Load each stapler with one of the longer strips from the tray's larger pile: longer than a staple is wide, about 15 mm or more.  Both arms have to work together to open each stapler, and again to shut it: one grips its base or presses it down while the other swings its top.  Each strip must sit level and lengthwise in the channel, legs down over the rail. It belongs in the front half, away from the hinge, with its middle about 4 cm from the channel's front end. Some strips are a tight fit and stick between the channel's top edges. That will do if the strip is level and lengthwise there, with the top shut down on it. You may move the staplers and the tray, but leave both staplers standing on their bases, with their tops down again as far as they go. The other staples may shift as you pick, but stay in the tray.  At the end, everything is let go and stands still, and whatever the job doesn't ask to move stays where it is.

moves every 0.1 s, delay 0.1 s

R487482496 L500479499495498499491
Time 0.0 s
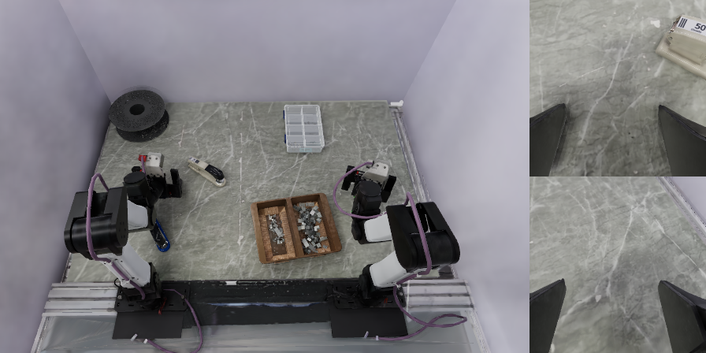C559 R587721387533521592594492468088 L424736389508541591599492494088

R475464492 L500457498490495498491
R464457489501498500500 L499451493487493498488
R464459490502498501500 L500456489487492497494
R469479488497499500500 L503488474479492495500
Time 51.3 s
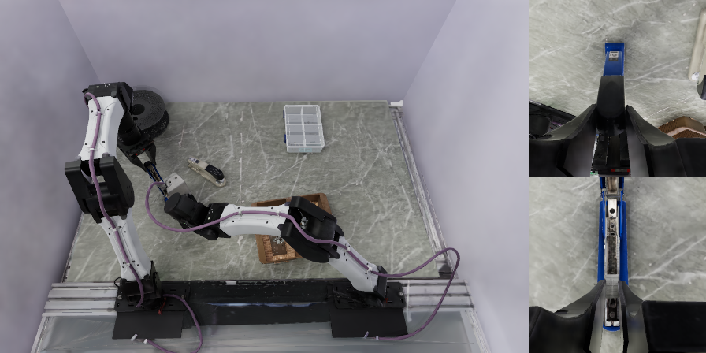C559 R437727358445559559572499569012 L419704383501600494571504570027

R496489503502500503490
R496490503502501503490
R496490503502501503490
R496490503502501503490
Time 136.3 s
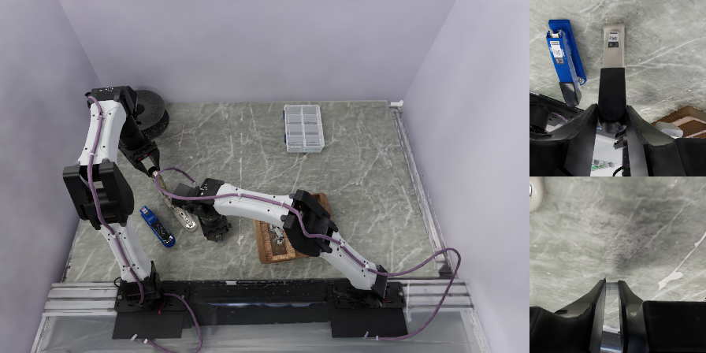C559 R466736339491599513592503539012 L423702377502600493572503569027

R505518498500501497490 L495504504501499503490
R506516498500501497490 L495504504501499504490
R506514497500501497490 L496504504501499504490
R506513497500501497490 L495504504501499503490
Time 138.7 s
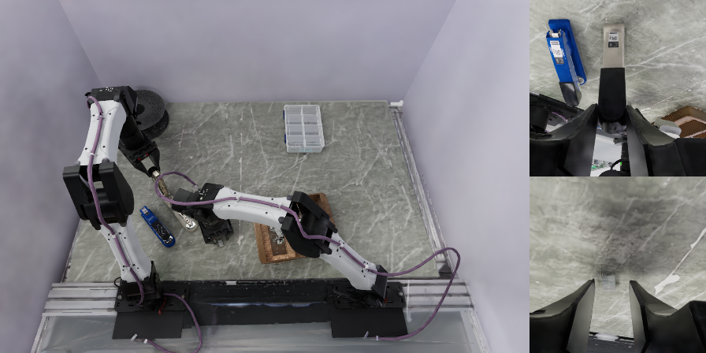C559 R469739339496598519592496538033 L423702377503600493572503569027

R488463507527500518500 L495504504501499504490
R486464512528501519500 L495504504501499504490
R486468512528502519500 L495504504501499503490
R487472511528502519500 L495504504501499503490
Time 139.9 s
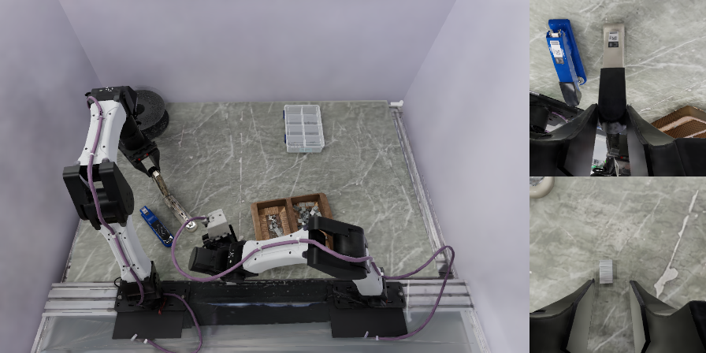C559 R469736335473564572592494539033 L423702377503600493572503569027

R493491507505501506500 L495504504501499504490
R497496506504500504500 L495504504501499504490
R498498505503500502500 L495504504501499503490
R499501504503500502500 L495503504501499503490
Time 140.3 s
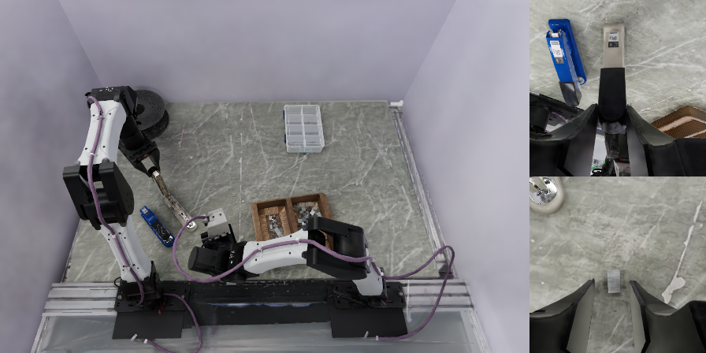C559 R468735336471561574592498538033 L423702377503600493572503569027

R499503504 L495503504501499503490
R500504504 L495504504501499504490
R500501504 L495504504501499504490
R499498504 L494504504501499504490
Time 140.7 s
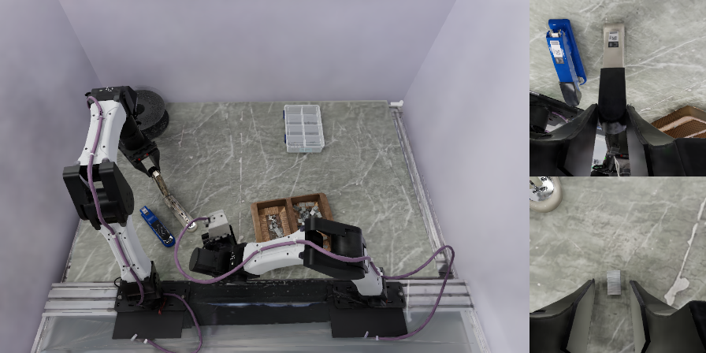C559 R468737336470560574593499538033 L423702377503600493572503569027

R500497503 L495504504501499503490
R500497503 L495504504501499503490
R500496503 L495504504501499504490
R501497503 L495504504501499504490
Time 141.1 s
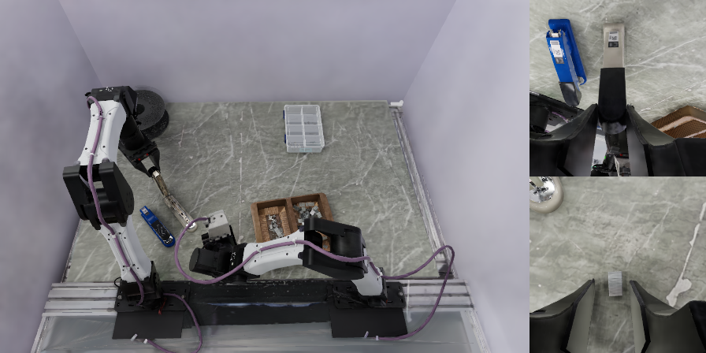C559 R467737337470560574593500538033 L423702377503600493572503569027

R501497503 L495504504501499504490
R501497502 L495504504501499503490
R500497502 L495504504501499503490
R500497501 L495504504501499503490
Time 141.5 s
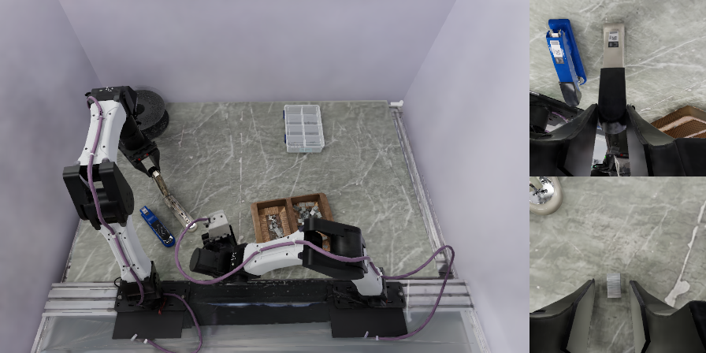C559 R467737337470559575592499538033 L423702377503600493572503569027

R500497501 L495504504501499504490
R500497501 L495504504501499504490
R500497500 L494504504501499504490
R500497500 L495503504501499504490
R500497500 L495504504501499503490
R500497500 L495503504501499503490
R500498500 L495503504501499503490
R499498500 L495503504501499504490
R500498500 L495504504501499504490
R500498500499500500467 L495504504501499504490
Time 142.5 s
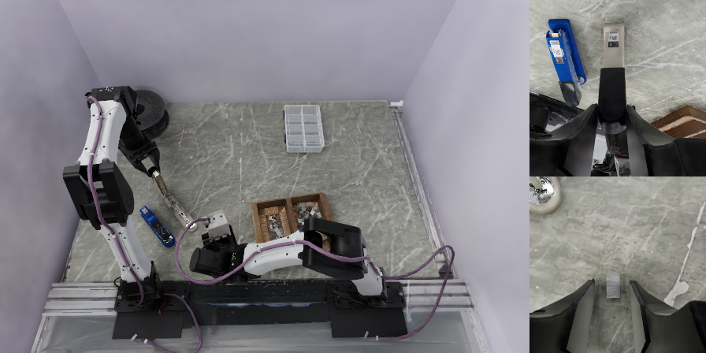C559 R467737337470558575592498538033 L423702377503600493572503569027

R500498500499500500467 L495503504502499503490
R500498500500500500478 L496503504502499503490
R499498500500500500489 L496503504502499503490
R499498500500500501489 L496503504501499503490
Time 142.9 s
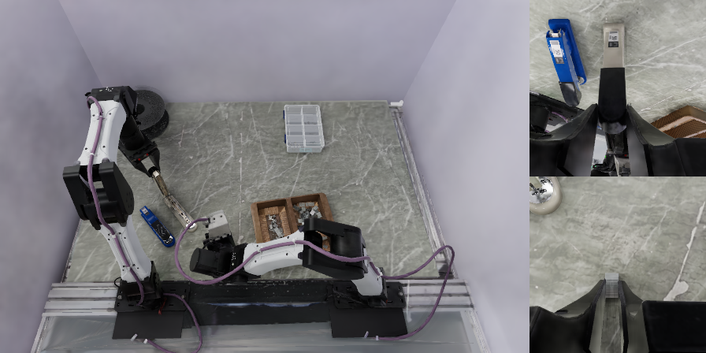C559 R468737337470558575592498538012 L423702377503600493572503569027

R499498500500500501489 L495503504502499503490
R499498500 L495503504502499503490
L496503504502499503490
L496503504502499503490
L496503504501499503490
L496503504501499503490
L496503504502499503490
L495503504502499503490
L495503504502499503490
L495503504502499503490
L496503504502499503490
L496503504502499503490
L496503504502499503490
L496503504502499503490
R500499500 L496503504502499503490
R500497500 L495503504502499503490
R500493500 L495503504502499503490
R500489500 L495503504502499503490
R499466501 L496503504502499503490
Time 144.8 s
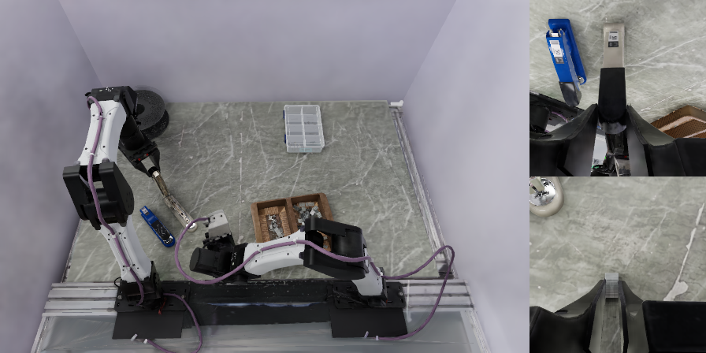C559 R467736337470558575592499538012 L423702377503600493572503569027

R498445502 L496503504502499503490
R485442509499494499490 L496503504502499503490
R473448517498488499490 L495503504502499503490
R478472516498487496490 L495503504502499503490
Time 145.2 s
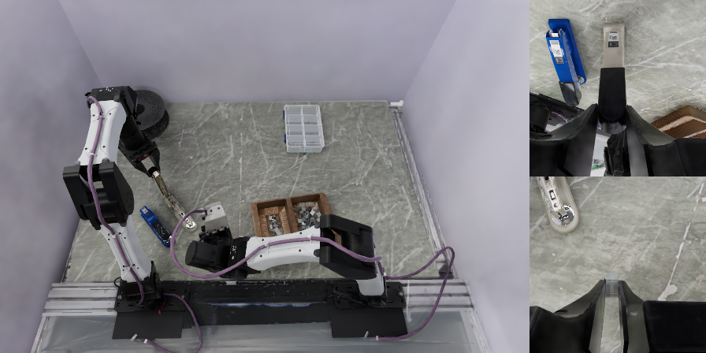C559 R465722338467557575592501539012 L423702377503600493572503569027

R476495517497483493490 L495503504502499503490
R469505514497479493490 L496503504502499503490
R461506514497478494490 L496503504502499503490
R453509518497477496490 L496503504502499503490
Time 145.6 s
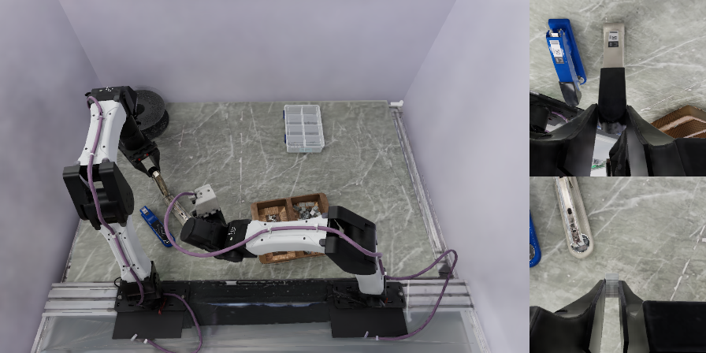C559 R459716345460559571587500549012 L423702377503600493572503569027

R453512518497478497490 L495503504502499503490
R455512515497479498490 L495503504502499503490
R461513512498484499490 L495503504502499503490
R466513508498488500490 L496503504502499503490
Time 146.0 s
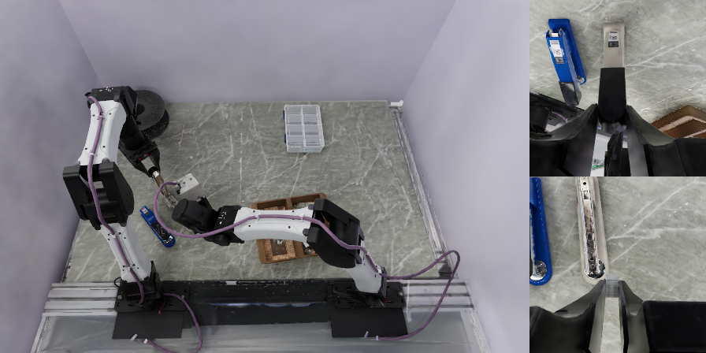C559 R449719352452561563579498561012 L423702377503600493572503569027

R470513505499491500490 L496503504502499503490
R474513504499493500490 L496503504502499503490
R478511505499495501490 L495503504502499503490
R481510505499496501490 L495503504502499503490
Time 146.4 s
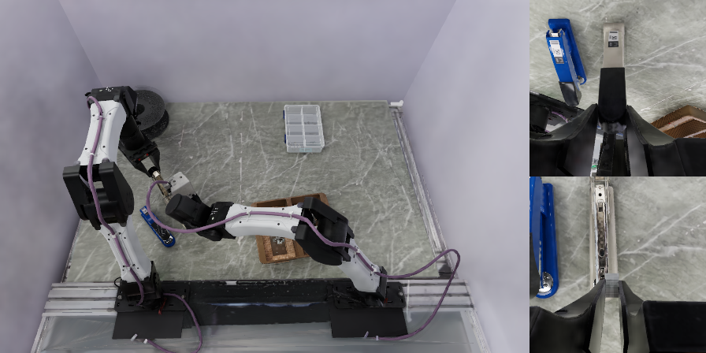C559 R443721354450562560575498566012 L423702377503600493572503569027

R482509506499496501490 L495503504502499503490
R481509505499496501490 L496503504502499503490
R481510505499496501490 L496503504502499503490
R484510504499496501490 L496503504502499503490
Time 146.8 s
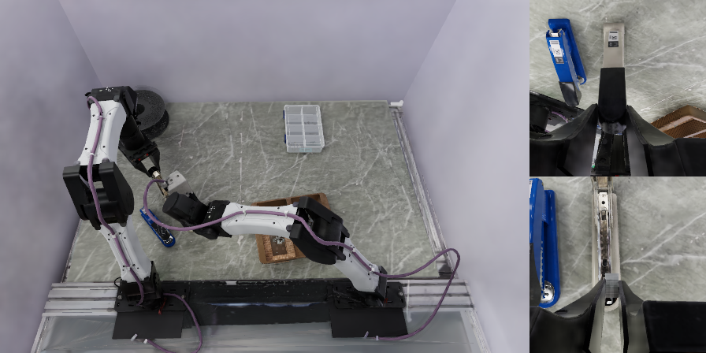C559 R441722356449562560575498566012 L423702377503600493572503569027

R487509502499496500490 L495503505502499503490
R489507501499496500490 L495503505502499503490
R488505500499497501490 L495503504502499503490
R489506500499497501490 L495503505502499503490
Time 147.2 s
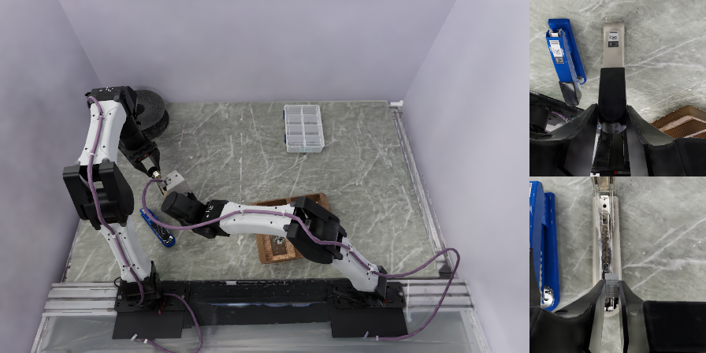C559 R440723356449562560575498566012 L423702377503600493572503569027

R489507500499497500490 L496503504502499503490
R491507500499497500490 L496503505502499503490
R494505500 L496503505502499503490
R498501500 L495503504502499503490
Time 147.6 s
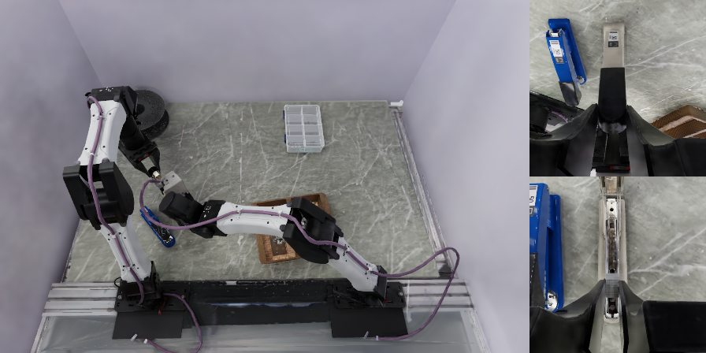C559 R437725356448563558573498568012 L423702377503600493572503569027

R499497500 L495503505502499503490
R499497501 L495503505502499503490
R499497500 L495503505502499503490
R499497501 L495503505502499503490
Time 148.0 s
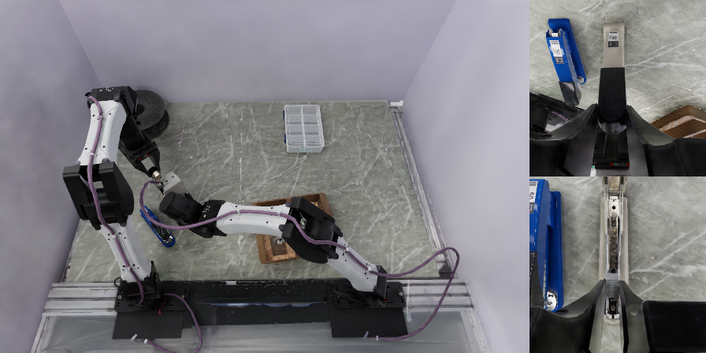C559 R437726356447563557573498569012 L423702377503600493572503569027

R500497501 L496503505502499503490
R500498500 L496503505502499503490
R500498500 L496503505502499503490
L495503505502499503490
R500498500 L495503505502499503490
R500499502 L495503505502499503490
R500500503 L495503505502499503490
R499501505 L495503505502499503490
R499501506500501500490 L495503505502499503490
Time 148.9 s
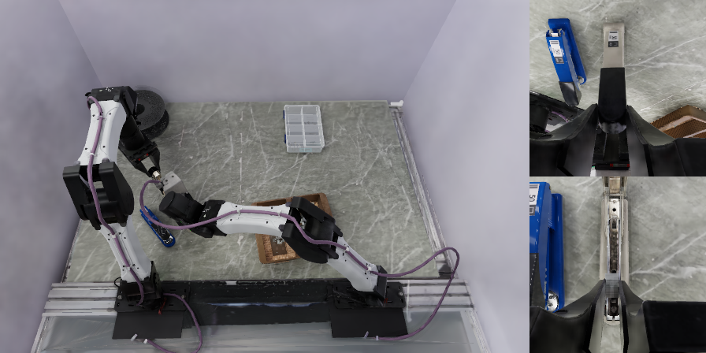C559 R437725356447562557573499569012 L423702377503600493572503569027

R498501505 L495503505502499503490
R499503503 L496503505502499503490
R500507500 L496503505502499503490
R501510500 L495503505502499503490
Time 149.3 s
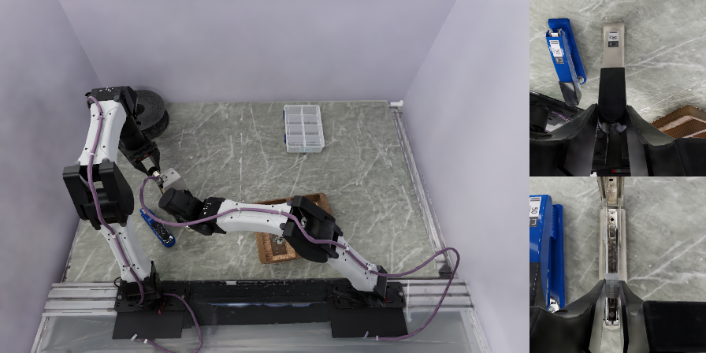C559 R436723358446561558573500568012 L423702377503600493572503569027

R501510500 L495503505502499503490
R502510500 L495503505502499503490
R502509500 L495503505502499503490
R501505500 L495503505502499503490
R501502500 L495503505502499503490
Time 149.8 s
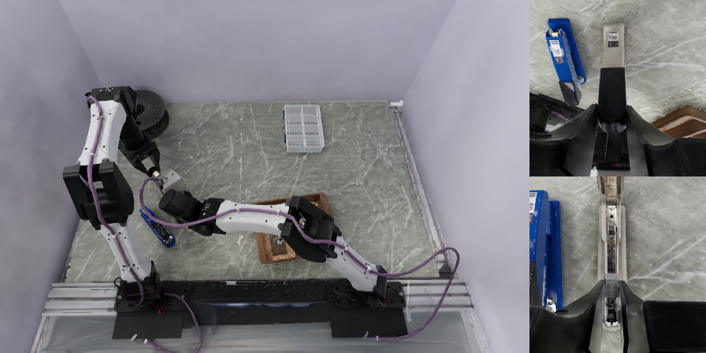C559 R436725358447562558573499568012 L423702377503600493572503569027

L496503505502499503490
L496503505502499503490
L496503505502499503490
L495503505502499503490
R500501499 L495503505502499503490
R499502500 L495503505502499503490
R498504500 L495503505502499503490
R498505500 L495503505502499503490
R499505500 L495503505502499503490
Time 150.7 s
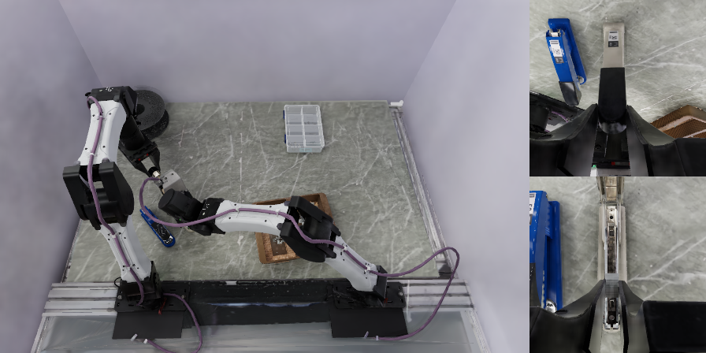C559 R436726358447562558573499568012 L423702377503600493572503569027

R500503499 L495503505502499503490
L496503505502499503490
L496503505502499503490
L496503505502499503490
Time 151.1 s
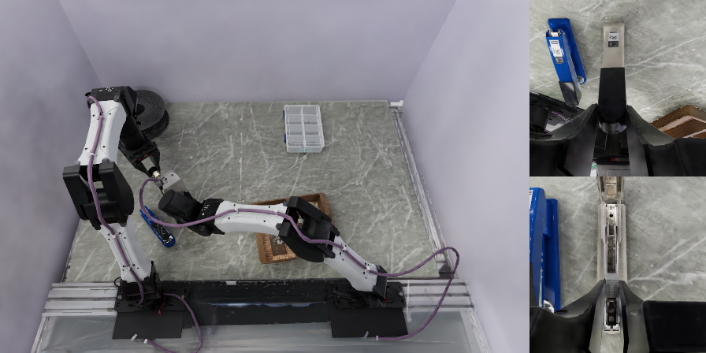C559 R436727358448563558573499568012 L423702377503600493572503569027

L495503505502499503490
L495503505502499503490
L495503505502499503490
L495503505502499503490
L495503505502499503490
L495503505502499503490
L495503505502499503490
L496503505502499503490
R499500500 L495503505502499503490
R498500500 L495503505502499503490
R498502500 L495503505502499503490
R498503500 L496503505502499503490
R498503500 L496503505502499503490
R499503500 L495503505502499503490
R498503500 L495503505502499503490
R498503500 L495503505502499503490
R498503500 L495503505502499503490
R498501500 L495503505502499503490
R498499500 L495503505502499503490
R498497500 L496503505502499503490
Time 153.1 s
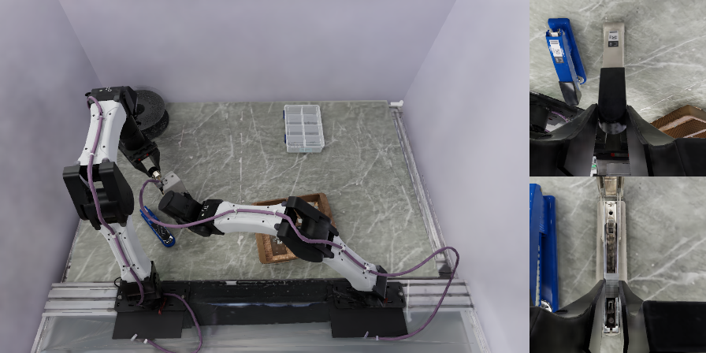C559 R436728358448563558573498568012 L423702377503600493572503569027

R499497500 L495503505502499503490
R499498500 L495503505502499503490
R499498499 L495503505502499503490
L496503505502499503490
L496503505502499503490
L495503505502499503490
L495503505502499503490
R500500499 L495503505502499503490
R500501499499500499490 L495503505502499503490
R500503499 L495503505502499503490
R501504499 L495503505502499503490
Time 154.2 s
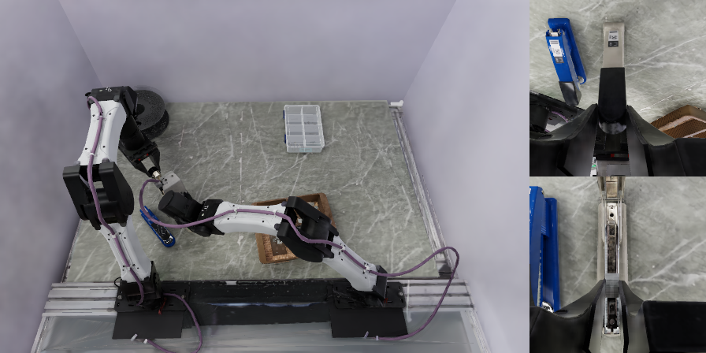C559 R435728358447562558573499568012 L423702377503600493572503569027

R503509499 L496503505502499503490
R504512498499500497490 L495503505502499503490
R504512498499500497490 L495503505502499503490
R504512498499500497490 L495503505502499503490
R504511498499500497490 L496503505502499503490
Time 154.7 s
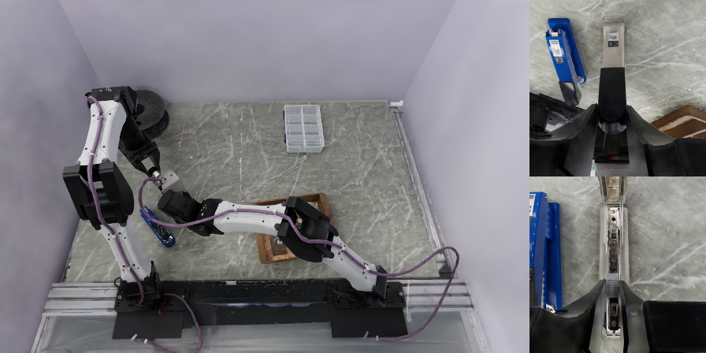C559 R435727359447562558573499568012 L423702377503600493572503569027

R504510498 L496503505502499503490
R504509498 L495503505502499503490
R504508499 L495503505502499503490
R503506499 L495503505502499503490
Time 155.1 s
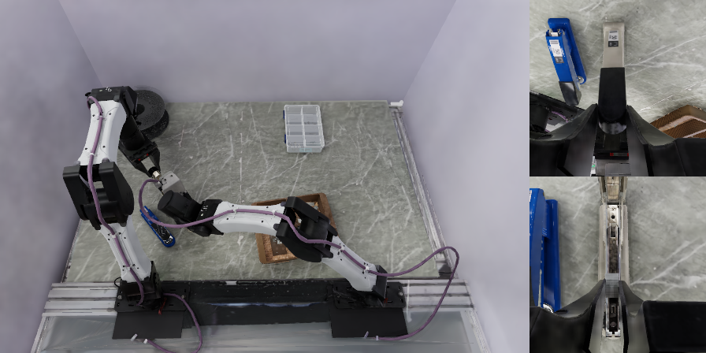C559 R435728359447562558573499568012 L423702377503600493572503569027

R503505499 L495503505502499503490
R503505499 L495503505502499503490
R503504499 L495503505502499503490
R503503499 L496503505502499503490
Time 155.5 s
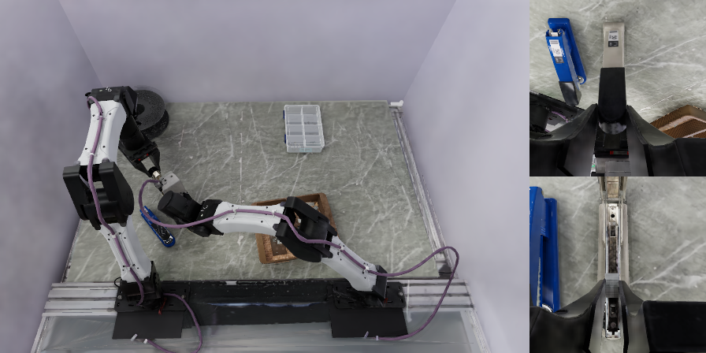C559 R435729359448563558573499568012 L423702377503600493572503569027

R503503499 L496503505502499503490
R503503499 L495503505502499503490
R503503499 L495503505502499503490
R503503499 L495503505502499503490
R503503499 L495503505502499503490
R503503499 L495503505502499503490
R503503499 L495503505502499503490
R503503499 L496503505502499503490
R503503499 L496503505502499503490
R503503499 L495503505502499503490
R504503499 L495503505502499503490
R504503499 L495503505502499503490
R504502498 L495503505502499503490
R504502498 L495503505502499503490
R504502498 L495503505502499503490
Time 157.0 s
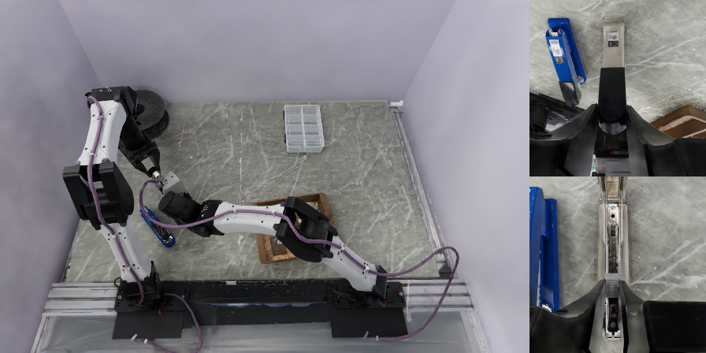C559 R435729359447562558573499568012 L423702377503600493572503569027

R504503499 L496503505502499503490
R504503499 L495503505502499503490
R504503499 L495503505502499503490
R504502499 L495503505502499503490
R503501499 L496503505502499503490
R502501499 L496503505502499503490
R502501499 L495503505502499503490
R502501500 L495503505502499503490
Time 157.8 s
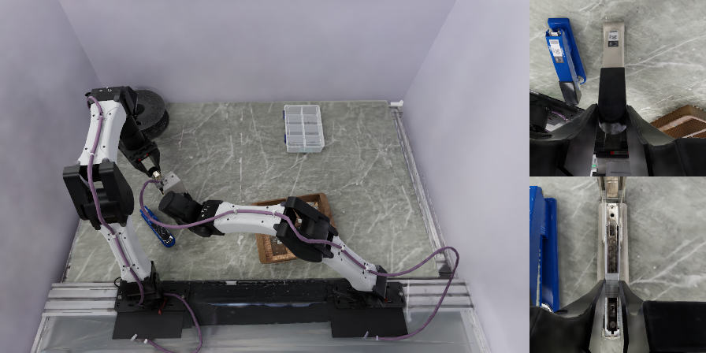C559 R435729358447562558573499568012 L423702377503600493572503569027

R502501499 L495503505502499503490
R501501499 L496503505502499503490
L495503505502499503490
L495503505502499503490
L495503505502499503490
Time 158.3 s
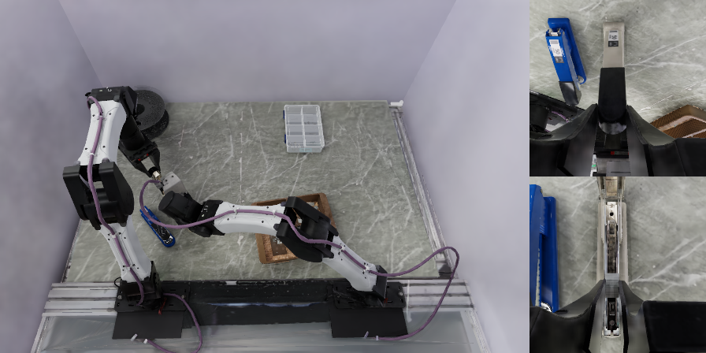C559 R436729358448563558573499568012 L423702377503600493572503569027

R500500500499500500516 L495503505502499503490
R500499500500500500516 L495503505502499503490
R500499500500500500515 L495503505502499503490
R496499498 L496503505502499503490
R496499499 L496503505502499503490
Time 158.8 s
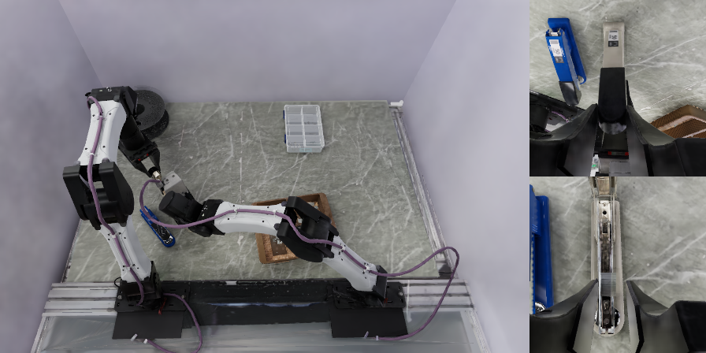C559 R437729359450563559574497567027 L423702377503600493572503569027

R496499498 L495503505502499503490
R496499498 L495503505502499503490
R496499498 L495503505502499503490
R496499499 L495503505502499503490
R496499499 L495503505502499503490
R496499499 L495503505502499503490
R496499499 L496503505502499503490
R496499499 L495503505502499503490
R497500498 L495503505502499503490
R498500499 L495503505502499503490
R498500499 L496503505502499503490
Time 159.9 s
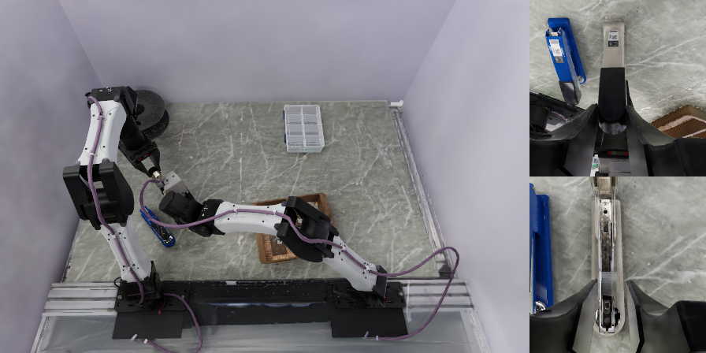C559 R437729359449563559574497567027 L423702377503600493572503569027

L496503505502499503490
R498500499 L495503505502499503490
R498500499 L495503505502499503490
L495503505502499503490
L495503505502499503490
L495503505502499503490
L495503505502499503490
L496503505502499503490
R498498500499500501508 L495503505502499503490
R498496500499500501508 L495503505502499503490
R498489500499500501513 L495503505502499503490
R496482499500499501508 L496503505502499503490
R495479498500492503505 L496503505502499503490
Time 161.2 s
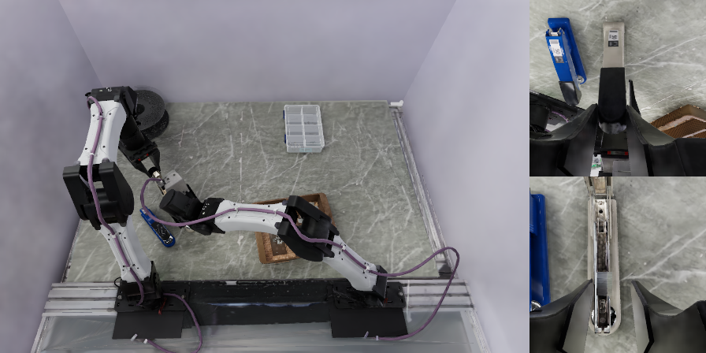C559 R438730359450566557574497568039 L423702377503600493572503569027

R491471503503486508500 L495503505502499503490
R486463509506480514500 L495503505502499503490
R485455512508477517500 L495503505502499503490
R480441520510477522500 L495503505502499504490
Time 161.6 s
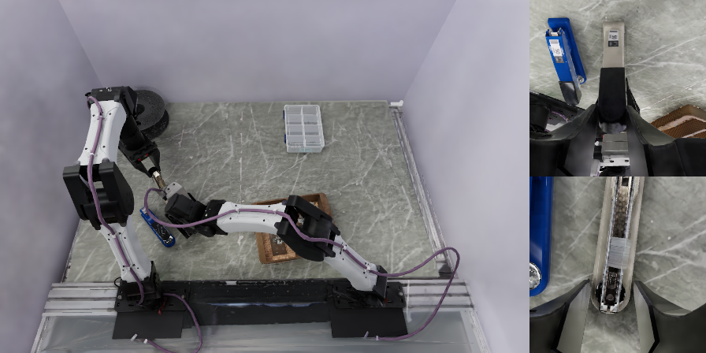C559 R441737352448574543563499577041 L423702377503600493572503569027

R477435523511484522500 L495503505502499504490
R477435523512484522500 L495503505502499504490
R477437521512482522500 L495503505502499504490
R479440518511478522500 L495503505502499504490
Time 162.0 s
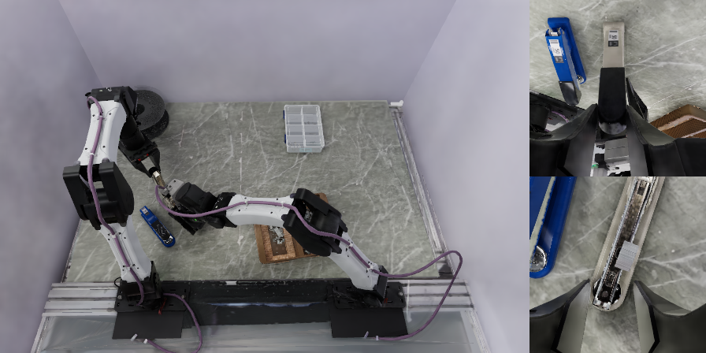C559 R441734352435571527544506589041 L423702377503600493572503569027

R481440519511476523500 L495503505502499503490
R481440519511475523500 L495503505502499504490
R481440517511474524500 L495503505502499504490
R480440515512473524500 L495503505502499504490
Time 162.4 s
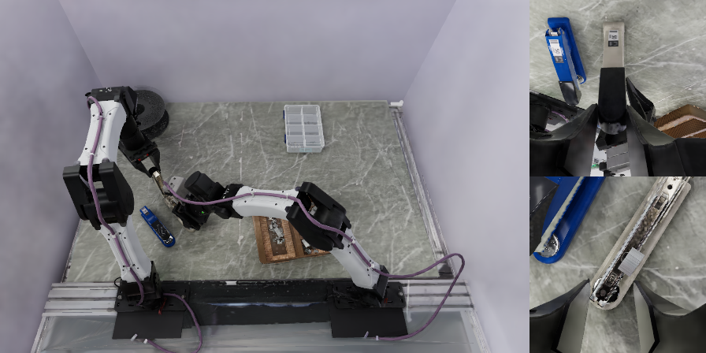C559 R441732351426566508522513597041 L423702377503600493572503569027

R481441516512473524500 L495503505502499504490
R480441517512473524500 L494503505502499504490
R480446519512473523500 L495503505502499504490
R482457518511473521500 L495503505502499504490
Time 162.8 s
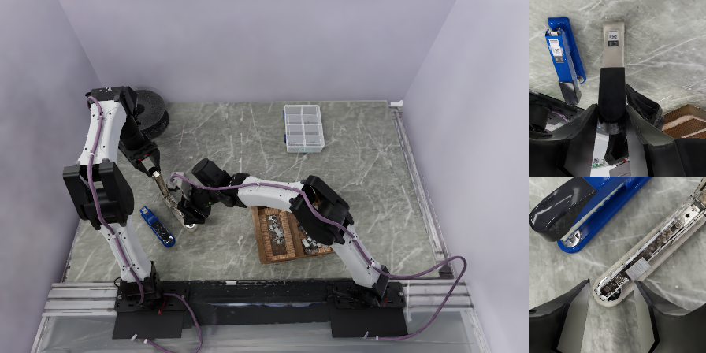C559 R440725351418556487494515599041 L423702377503600493572503569027

R487477515510473518500 L494503505502499504490
R491491512509474516500 L495503505502499504490
R492492511508480513500 L495503505502499504490
R492488511509485513500 L495503505502499504490
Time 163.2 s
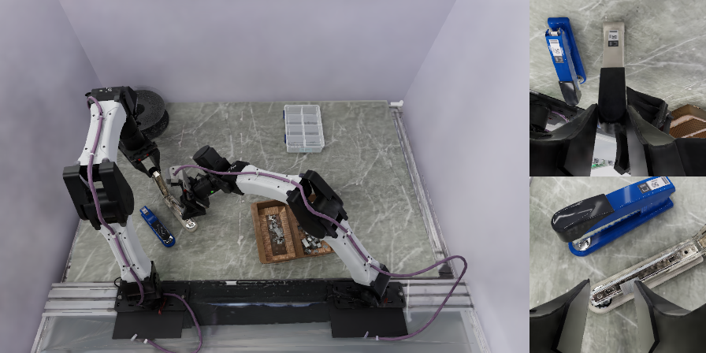C559 R439722352418548468471513595041 L423702377503600493572503569027

R491483512509488513500 L494503505502499504490
R489482514510490513500 L494503505502499504490
R489485516510491513500 L495503505502499504490
R490490517509492512500 L495503505502499504490
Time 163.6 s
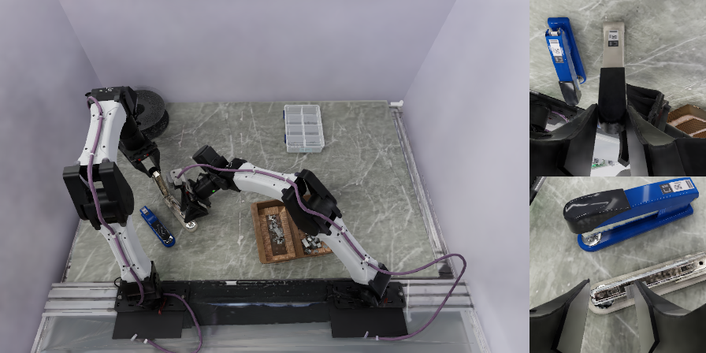C559 R440725350422543454455513588041 L423702377503600493572503569027

R492491516509493511500 L495503505502499504490
R491487517509495510500 L494503505502499504490
R491486517509498509500 L495503505502499504490
R491486517509500508500 L495503505502499504490
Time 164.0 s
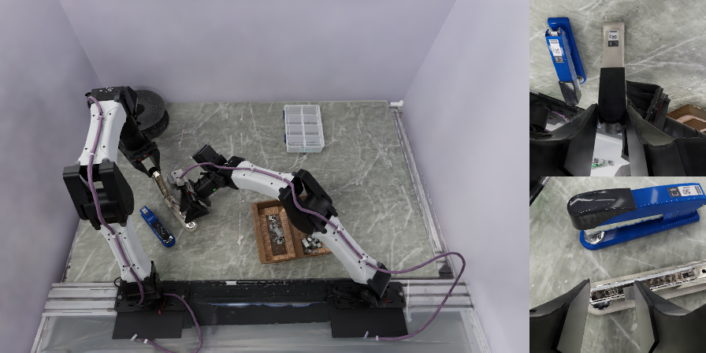C559 R440726349425541449448511585041 L423702377503600492572503569027

R491486517508501508500 L495503505502499504490
R491486517508501508500 L495503505502499504490
R491486517507502507500 L494503505502499504490
R492488514506502506500 L495503505502499504490
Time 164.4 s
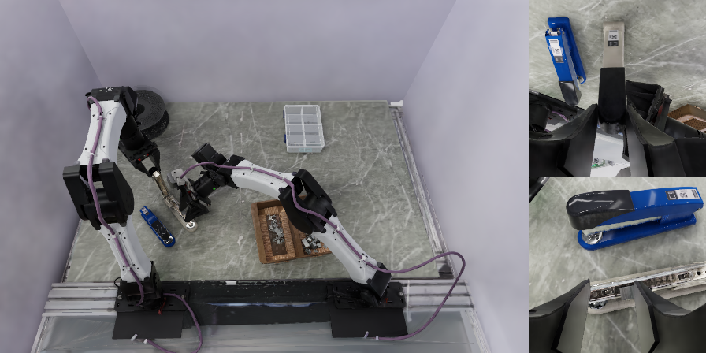C559 R439725351424540449447508584041 L423702377503600492572503569027

R494492509505501505500 L495503505502499504490
R496497504503501502500 L494503505502499504490
R498499502 L494503505502499504490
L495503505502499504490
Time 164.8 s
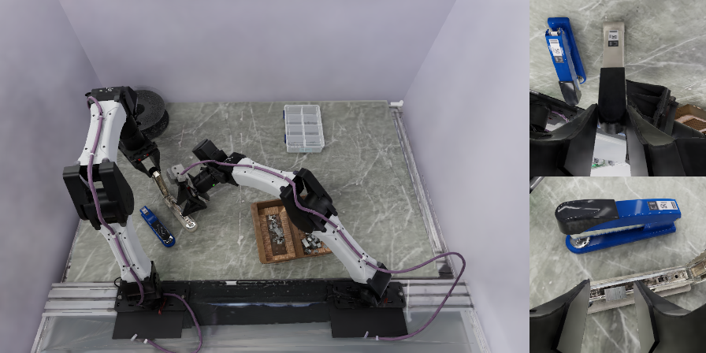C559 R438723353422538451447502585041 L423702377503600492572503569027

L495503505502499504490
L494503505502499504490
R499503500500496501500 L495503505502499504490
R499505500498492502500 L494503505502499504490
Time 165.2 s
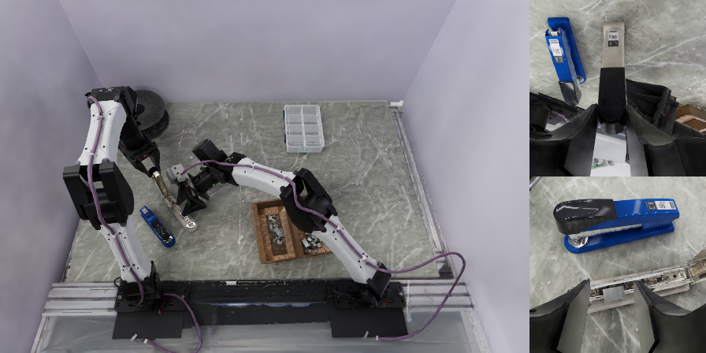C559 R438723354422539451448501585041 L423702377503600492572503569027

R500506499498492502500 L494503505502499504490
R505512495495493500494 L495503505502499504490
R509515491494494498494 L494503505502499504490
R507509492495495499500 L494503505502499504490
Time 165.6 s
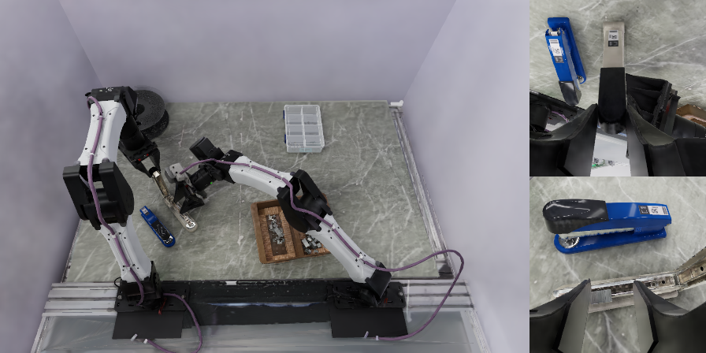C559 R436724356422538449444497583040 L423702377503600492572503569027

R506505493495496499500 L494503505502499504490
R506502493495497499500 L495503505502499504490
R505500494495497499500 L495503505502499504490
R505500494496497500500 L495503505502499504490
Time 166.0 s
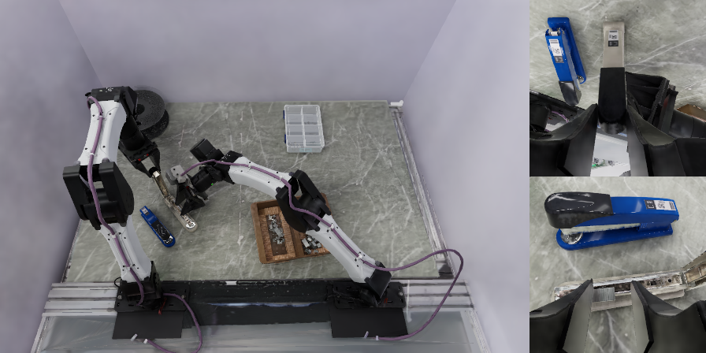C559 R436726355424538447442498582036 L423702377503600492572503569027

R505500494496497500500 L494503505502499504490
R505502495496498499500 L494503505502499504490
R504503496496499499500 L495503505502499504490
R503503497 L494503505502499504490
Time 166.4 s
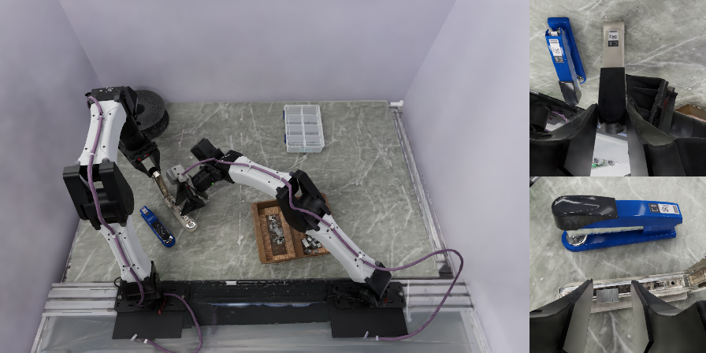C559 R437725354425536445441499581036 L423702377503600492572503569027

R502504498 L494503505502499504490
R501504499 L494503505502499504490
R501504499 L495503505502499504490
R501504500 L495503505502499504490
